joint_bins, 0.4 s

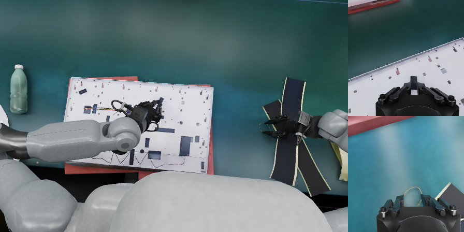R joints 49 19 -137 93 45 6 -29, 344 -360 12, 10 41 -91, 97 -24 0, 39. L joints 19 -36 57 -126 -82 22 -56, 386 79 110, 62 -25 -75, -40 -91 -2, 14. Camera 115 -2 1073, 22 2 -97, 9 -100 0

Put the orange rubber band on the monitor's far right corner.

155 116 118 137 121 118 114 0 128 128 128 128 128 128 128 0
